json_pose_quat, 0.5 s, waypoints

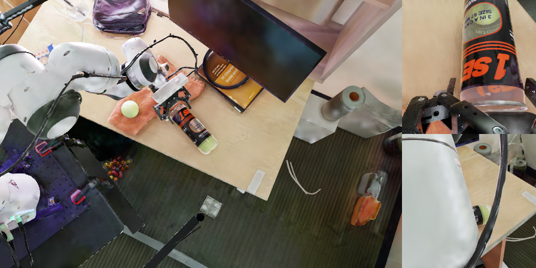R 597 -88 38, 2 -71 -71, -100 -5 2, 88. Camera 446 -385 1208, 14 16 -98, 77 -64 0
{"arm": {"position": [0.597, -0.088, 0.038], "rotation": [0.271, 0.672, -0.635, 0.270], "gripper": 0.088}}

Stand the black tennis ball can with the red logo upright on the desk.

{"arm": {"position": [0.598, -0.089, 0.031], "rotation": [0.267, 0.665, -0.641, 0.275]}}
